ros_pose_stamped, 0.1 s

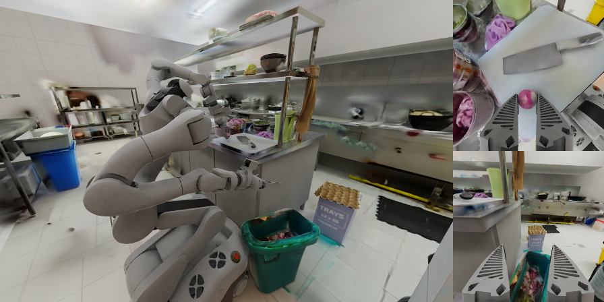R 346 -264 -74, 94 -1 -35, 0 -100 3, 119. L 454 198 57, 38 -8 -92, -63 -75 -20, 50. Camera -283 -690 352, 60 72 -34, 77 -64 -1
right_pose: {position: {x: 0.3458, y: -0.2636, z: -0.0739}, orientation: {x: 0.822, y: 0.010, z: 0.569, w: 0.012}}
right_gripper: {position: 0.1192}
left_pose: {position: {x: 0.4535, y: 0.1984, z: 0.0573}, orientation: {x: -0.914, y: 0.353, z: -0.197, w: 0.033}}
left_gripper: {position: 0.0499}

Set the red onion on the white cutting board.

left_pose: {position: {x: 0.4537, y: 0.1985, z: 0.0505}, orientation: {x: -0.914, y: 0.354, z: -0.197, w: 0.032}}
left_gripper: {position: 0.0389}
